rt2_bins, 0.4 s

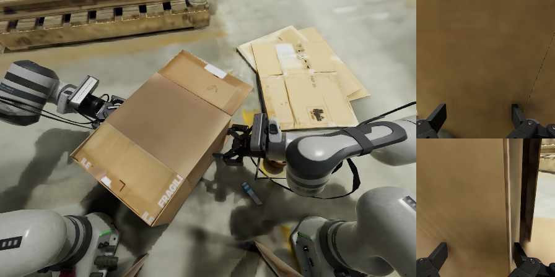R 298 -30 129, 19 92 -34, 97 -24 -10, 88. L 373 279 129, -26 -90 -34, -97 23 11, 88. Camera 57 -3 709, 41 0 -91, 2 -100 1

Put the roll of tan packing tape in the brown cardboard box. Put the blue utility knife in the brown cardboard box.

0 139 126 130 127 128 131 1 125 124 129 128 128 131 1
